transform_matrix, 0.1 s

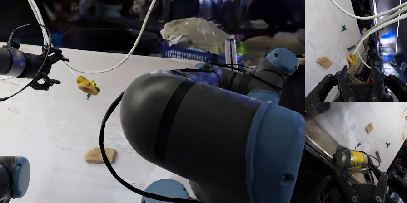R 367 -449 338, 31 38 -87, 56 67 49, 85. L 360 104 457, 77 -32 -55, 45 -33 83, 79. Camera -376 -336 941, 78 13 -61, 17 -99 0
right matrix: -0.766 0.565 0.307 0.367 0.643 0.666 0.379 -0.449 0.010 0.488 -0.873 0.338; gripper: 0.085
left matrix: 0.447 0.451 0.773 0.360 0.887 -0.333 -0.319 0.104 0.113 0.828 -0.549 0.457; gripper: 0.079

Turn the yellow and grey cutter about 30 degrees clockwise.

right matrix: -0.767 0.559 0.314 0.370 0.642 0.665 0.382 -0.446 0.005 0.495 -0.869 0.342
left matrix: 0.445 0.452 0.773 0.360 0.888 -0.332 -0.317 0.104 0.113 0.828 -0.550 0.457; gripper: 0.080
